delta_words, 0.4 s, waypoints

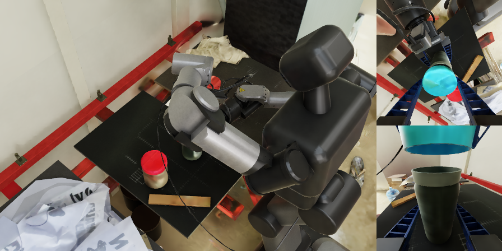R 10 1215 838, -76 10 -65, -65 0 76, 79. L 11 1089 841, 0 100 1, 28 1 -96, 81. Camera 1295, 0 80 60, 100 0 0

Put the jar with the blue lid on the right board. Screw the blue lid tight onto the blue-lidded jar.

R right 0 close 41 L down 17 near 1 tipaway 0 close 40
